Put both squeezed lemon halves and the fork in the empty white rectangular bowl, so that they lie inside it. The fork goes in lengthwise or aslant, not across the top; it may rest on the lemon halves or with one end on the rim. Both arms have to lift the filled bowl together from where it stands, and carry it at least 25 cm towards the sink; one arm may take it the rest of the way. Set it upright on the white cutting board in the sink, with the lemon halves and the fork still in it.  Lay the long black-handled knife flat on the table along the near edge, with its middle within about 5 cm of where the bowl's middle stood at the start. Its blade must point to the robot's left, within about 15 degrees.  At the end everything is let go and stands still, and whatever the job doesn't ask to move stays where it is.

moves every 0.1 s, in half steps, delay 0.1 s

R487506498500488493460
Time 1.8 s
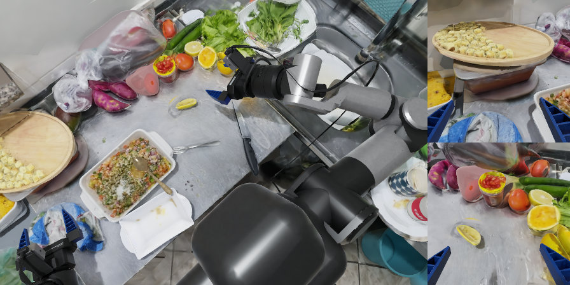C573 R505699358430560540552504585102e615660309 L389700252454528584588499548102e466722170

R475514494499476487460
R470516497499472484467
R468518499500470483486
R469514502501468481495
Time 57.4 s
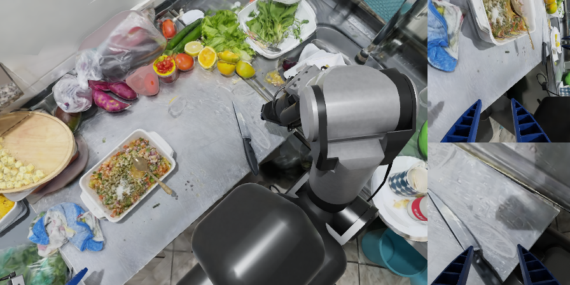C573 R548719326491598516597513479050e550590285 L417708219550555567556420524036e434648140

R454498464492464491500
R455498460490464490500
R452498460490464490500
R457510464492468491500
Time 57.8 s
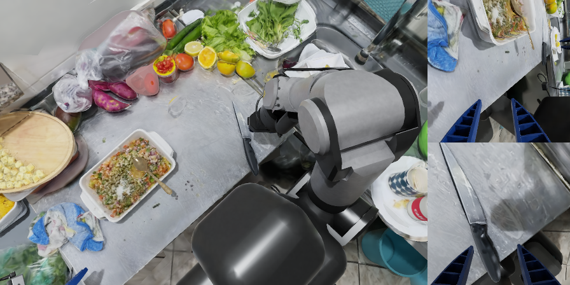C573 R539719318495600506600504504050e549589284 L417708219550555567556420524036e434648140

R464518471493472492500
R476520475493478492500
R485522487497488498500
R493524492
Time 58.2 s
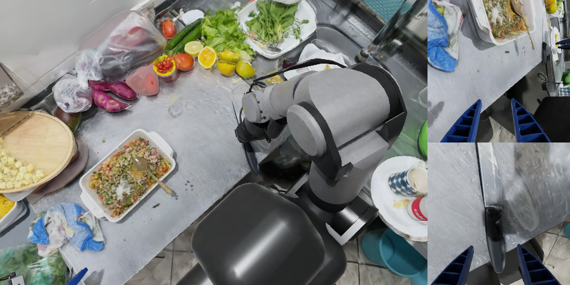C573 R533722313499600502598501519050e546591286 L417708219550555567556420524036e434648140

R499522494498498499500
R499518494e505510526
R500514497e509508524
R495512496
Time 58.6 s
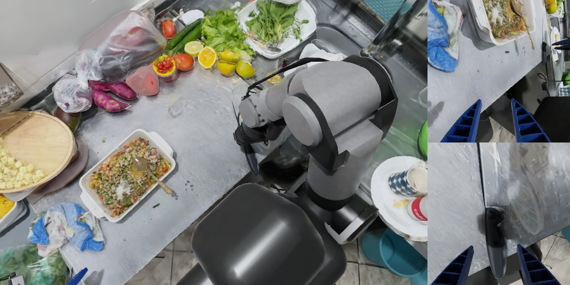C573 R533726313499600502598501520050e545593290 L417708219550555567556420524036e434648140

R500512497498498499500
R500514497
R498512499
R500506500
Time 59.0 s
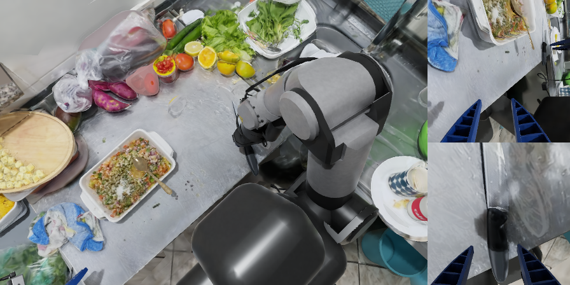C573 R533728312500600501598500521050e545594292 L417708219550555567556420524036e434648140

Re508502509
Re508502509
hold
hold
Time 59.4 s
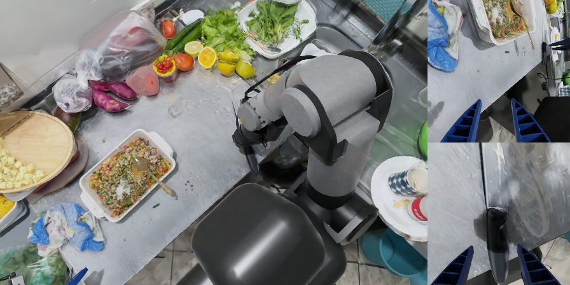C573 R533728312499600501598500521050e545594293 L417708219550555567556420524036e434648140

hold
hold
R500516503
R500530503497500500500
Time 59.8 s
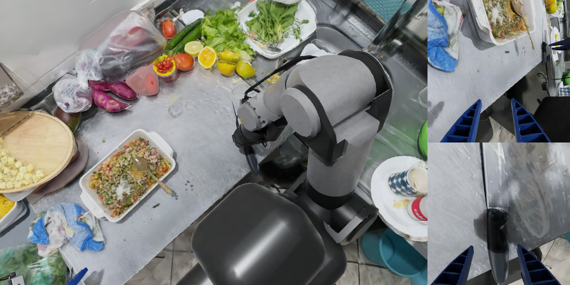C573 R533730313499600502598500521050e545596295 L417708219550555567556420524036e434648140

R504538498
R501540498
R502532497
R502526497
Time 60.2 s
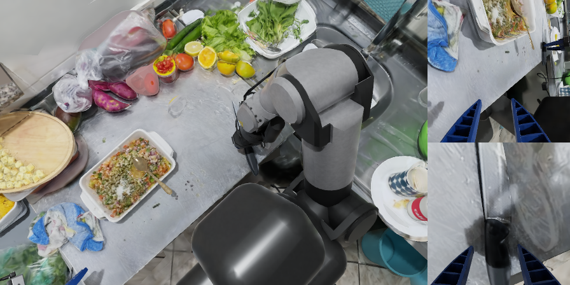C573 R533737313499600500598501521050e542600300 L417708219550555567556420524036e434648140

R501514498500498500460
R500504497500498500460
R500500497500500500465
R501500498498500499474
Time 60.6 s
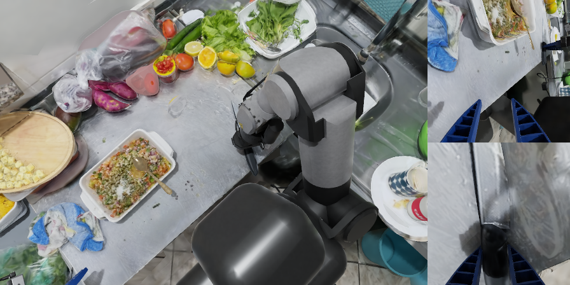C573 R533739313499600501598501521027e541602302 L417708219550555567556420524036e434648140

R501500498498500499474
R500500497500500500474
R500478497
R501456498
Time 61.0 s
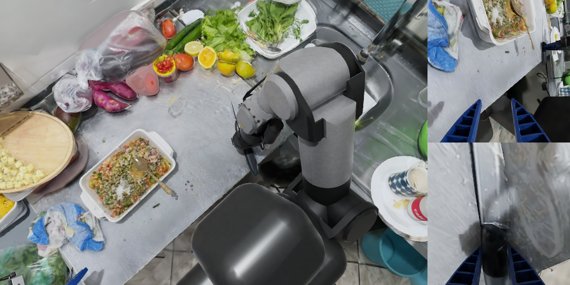C573 R533737312500600500598500521027e543600300 L417708219550555567556420524036e434648140

R499440504
R499436504e552460459
R499436504e560466462
R494436501
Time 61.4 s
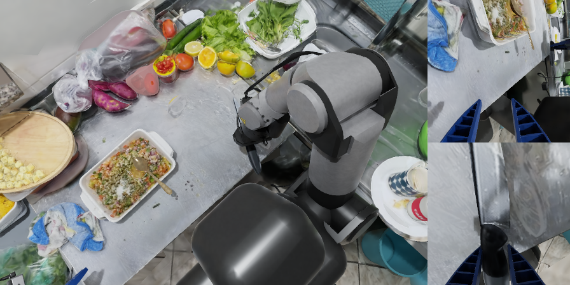C573 R534725312500600500598500521027e549593293 L417708219550555567556420524036e434648140

R495462504
R495486506
hold
hold
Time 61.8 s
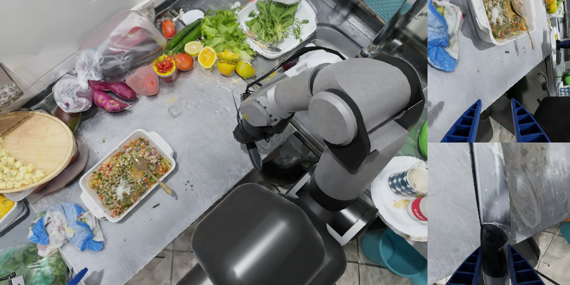C573 R533720312500600500598500522027e554590289 L417708219550555567556420524036e434648140

hold
R499498502e504500501
R494492505499500504490e514498501
R485484511500498510490e529498501
R478476516501500513490e546498504
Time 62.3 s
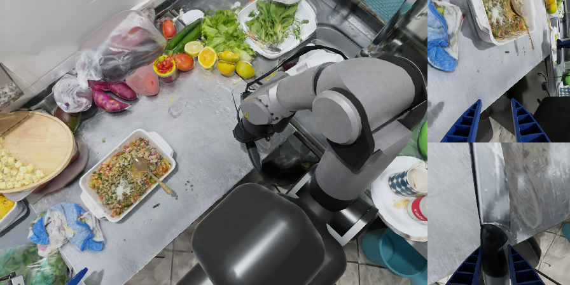C573 R532718313496600500598504522027e558590289 L417708219550555567556420524036e434648140

R471470519501498518490e561500505
R466464520499496524490e574504507
R465458521498496526490e584512510
R462456522499496529490e591520515
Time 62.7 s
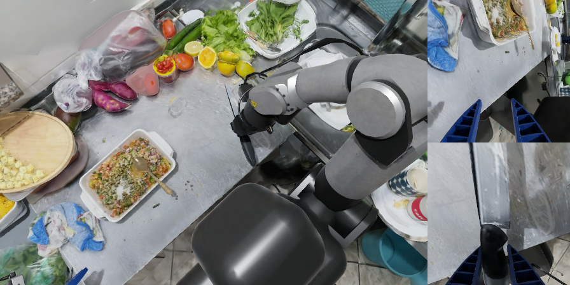C573 R526711317481598499595518524027e572592291 L417708219550555567556420524036e434648140

R460454518497492530490e596532518
R461454513496488532490e597544524
R456456510497486535490e595558530
R453462503494482535490e586572538
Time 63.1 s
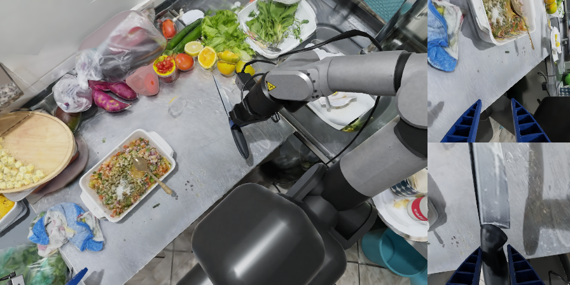C573 R518703320460592494586540531027e590601297 L417708219550555567556420524036e434648140

R449466495492478534490e573584549
R445472487494474532490e557594554
R439476475492470531490e537600562
R434482464493464527490e513604567
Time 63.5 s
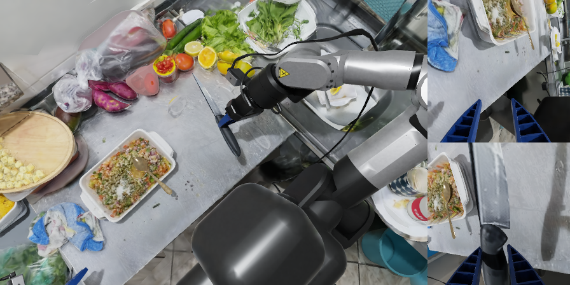C573 R507697316443580480568560543027e602619307 L417708219550555567556420524036e434648140

R430488453497458525490e487604572
R425492440498454523490e462598572
R425496427500450520490e436588570
R426500418504446515490e413574565
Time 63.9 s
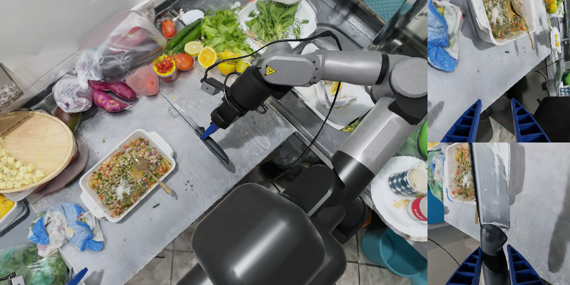C573 R493696305442570459540569560027e595638321 L417708219550555567556420524036e434648140

R429506411507444510490e391558557
R433508406514442508490e375540545
R442512403519440504490e366524530
R453516406523440502490e359508516
